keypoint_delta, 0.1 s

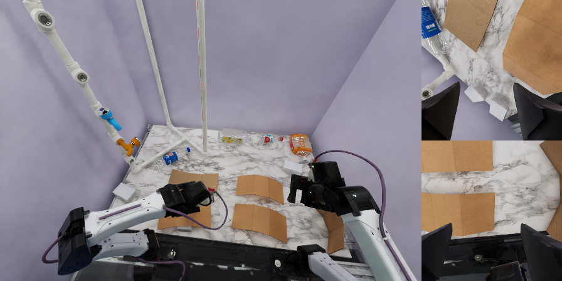R 366 640 288, 9 85 52, 97 3 -22, 89. L -126 711 330, -4 81 59, 20 58 -79, 70. Camera 851, 1 73 69, 100 -2 0

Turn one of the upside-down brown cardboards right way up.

R500500500500500500500500499 L507524452461487527471475507
